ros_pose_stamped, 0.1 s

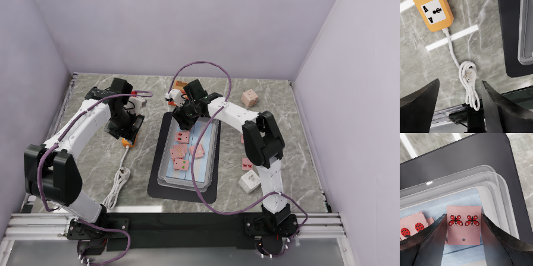R 412 15 76, 28 54 -79, 89 -46 1, 43. L 287 224 152, 23 -10 -97, -42 -91 0, 57. Camera -185 21 933, 53 -7 -84, -4 -100 7
right_pose: {position: {x: 0.4116, y: 0.0153, z: 0.0764}, orientation: {x: -0.807, y: -0.495, z: -0.275, w: 0.165}}
right_gripper: {position: 0.0431}
left_pose: {position: {x: 0.2875, y: 0.2244, z: 0.1525}, orientation: {x: 0.969, y: -0.214, z: 0.123, w: 0.027}}
left_gripper: {position: 0.0568}

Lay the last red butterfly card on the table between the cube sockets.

right_pose: {position: {x: 0.4111, y: 0.0150, z: 0.1359}, orientation: {x: -0.790, y: -0.492, z: -0.324, w: 0.171}}
right_gripper: {position: 0.0377}
left_pose: {position: {x: 0.2875, y: 0.2244, z: 0.1526}, orientation: {x: 0.969, y: -0.214, z: 0.123, w: 0.027}}
left_gripper: {position: 0.0559}
